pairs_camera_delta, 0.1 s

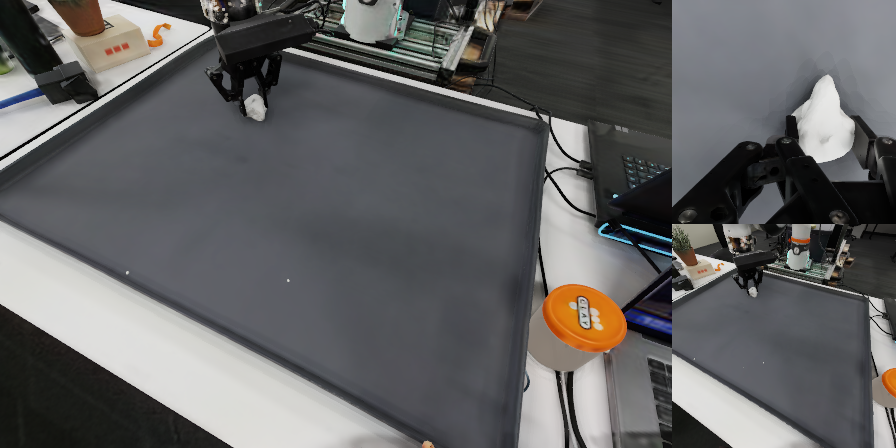R -164 -235 643, -2 58 81, -83 45 -34, 42. Camera 403, 3 -59 -80

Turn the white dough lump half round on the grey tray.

position x=-1 y=+4 z=-2 rotation rx=-0.5 ry=+0.5 rz=+1.5 grip=-34
